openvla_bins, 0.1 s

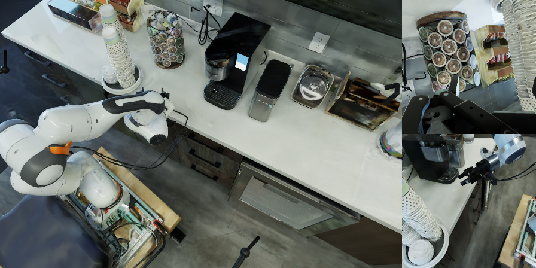R -234 -218 1240, -18 -70 69, -97 0 -26, 88. Camera 1198, 1 -46 -89

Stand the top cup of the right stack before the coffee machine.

117 115 121 136 128 123 255
